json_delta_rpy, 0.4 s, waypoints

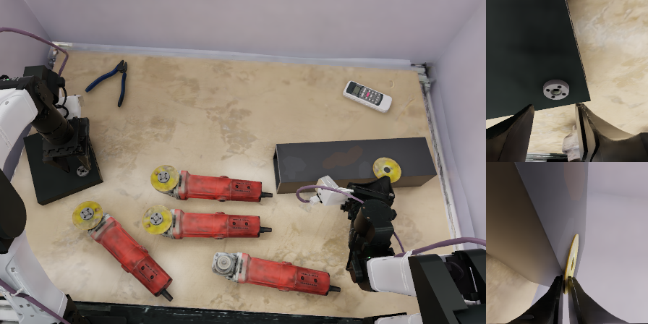R 340 -354 86, 92 -24 -30, 29 -7 95, 4. L 366 370 62, 0 0 -100, 18 -98 0, 46. Camera 42 -24 822, 41 -1 -91, 3 -100 2

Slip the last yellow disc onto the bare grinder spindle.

{"right": {"position": {"x": -9.8, "y": 0.6, "z": 12.2}, "rotation": {"roll": 0.0, "pitch": 2.4, "yaw": 0.0}, "grip": 0.00}}
